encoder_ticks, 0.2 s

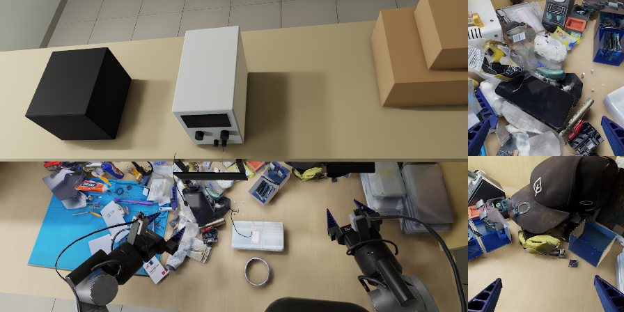R joints 11 -26 13 -140 -14 47 -85, 395 -150 174, 86 32 -39, 36 -93 3, 85. L joints 23 36 41 -121 89 66 130, 327 381 198, 75 -38 -54, -42 -91 5, 103. Camera 164 13 1068, 40 18 -90, 7 -98 -17
2178,1757,2202,455,1888,2580,1083,85,2310,2460,2513,671,3057,2795,3530,103

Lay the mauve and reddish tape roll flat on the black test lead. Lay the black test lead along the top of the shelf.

2168,1736,2245,436,1880,2619,1062,75,2318,2439,2508,651,3071,2795,3533,103
